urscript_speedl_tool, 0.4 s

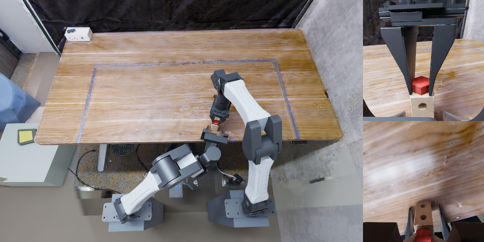R 148 818 378, -1 100 -3, 94 0 -33, 19. L 152 883 376, 23 3 97, 97 3 -23, 60. Camera 892, -1 90 43, 100 1 0

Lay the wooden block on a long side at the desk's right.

speedl(in_tool([0.050, 0.023, -0.111, 0.10, 0.46, -0.06]), a=5) # right
rq_move(255) # right
speedl(in_tool([0.021, 0.001, -0.059, -0.01, -0.24, 0.00]), a=5) # left
rq_move(47) # left
